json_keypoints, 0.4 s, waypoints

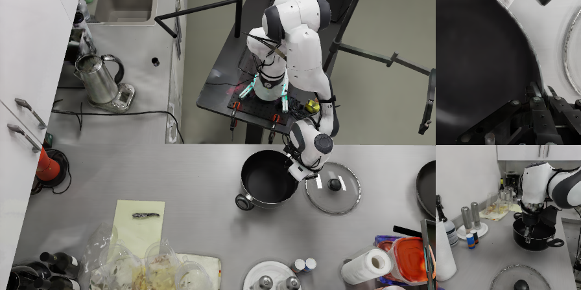R 444 259 125, 1 -6 -100, -25 97 -6, 4. Camera 1078 138 1518, -43 -16 -89, -35 94 0
{"arm": {"points": [442.7, 266.0, 244.4, 446.6, 247.6, 125.3, 440.6, 270.9, 123.9]}}

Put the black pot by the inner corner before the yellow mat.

{"arm": {"points": [492.6, 126.3, 246.6, 493.1, 109.8, 127.3, 492.2, 129.7, 126.2]}}
